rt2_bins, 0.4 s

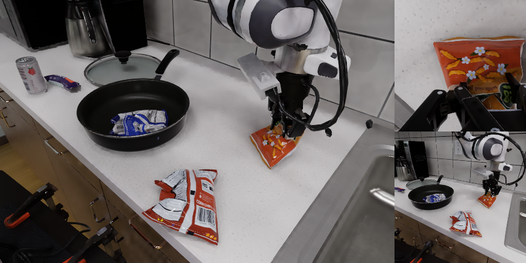R 575 -307 43, 0 0 -100, 70 71 0, 50. Camera 57 -428 427, 66 45 -60, 56 -83 1

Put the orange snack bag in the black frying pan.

0 127 132 187 128 128 128 108
